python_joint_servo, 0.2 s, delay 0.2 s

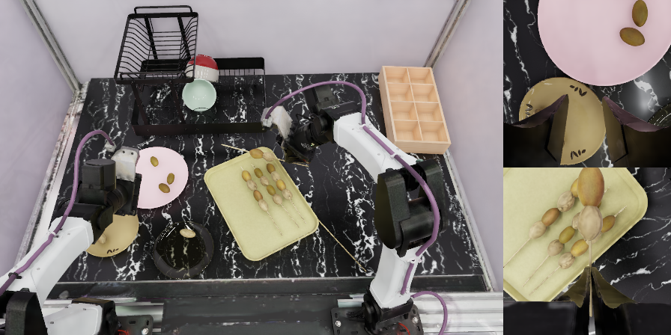R joints 15 107 85 -44 -31 -51, 385 -129 132, 20 60 -78, 96 -29 1, 2. L joints -8 68 36 -13 -4 8, 305 280 101, 71 -3 -71, -19 -97 -14, 37. Camera -151 -25 956, 53 -1 -85, -4 -100 -1
right.servo_j([0.264, 1.862, 1.476, -0.770, -0.550, -0.884])
right.gripper.move(0.002)
left.servo_j([-0.145, 1.188, 0.622, -0.228, -0.064, 0.139])
left.gripper.move(0.037)

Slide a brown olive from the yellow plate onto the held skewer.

right.servo_j([0.264, 1.862, 1.476, -0.770, -0.553, -0.884])
right.gripper.move(0.000)
left.servo_j([0.181, 1.196, 0.530, -0.214, -0.113, -0.124])
left.gripper.move(0.038)
